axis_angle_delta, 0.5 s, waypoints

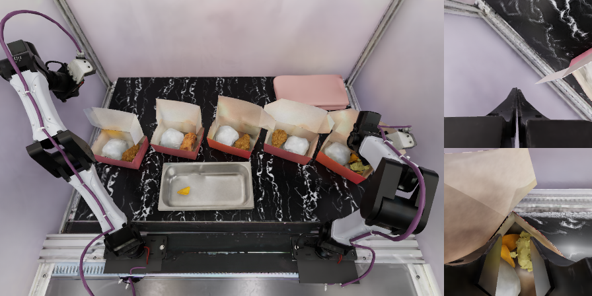R 298 -515 89, 13 -79 -59, -99 -7 -13, 38. L 471 530 233, 59 -17 -79, -70 -59 -41, 0. Camera -118 11 853, 51 2 -86, 1 -100 -1

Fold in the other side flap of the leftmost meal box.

right gripper: 3.8
left position: 0.0 -0.3 -0.4; rotation: -0.94 0.30 -0.16 1.4
